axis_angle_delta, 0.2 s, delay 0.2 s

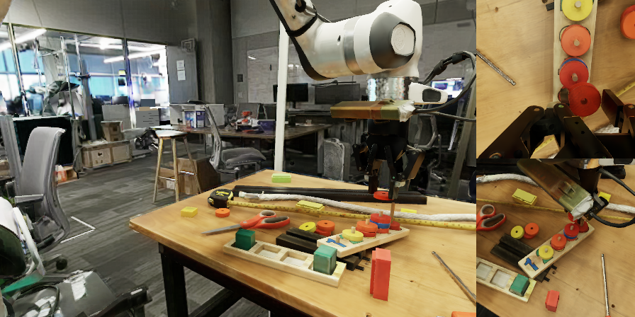R 648 -60 98, -7 -3 -100, 15 99 -4, 35. Camera 63 -305 298, 63 74 -22, 76 -65 -3

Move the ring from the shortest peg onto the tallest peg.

position: 1.5 -0.7 -0.8; rotation: 0.47 -0.34 0.81 0.6; gripper: 0.0
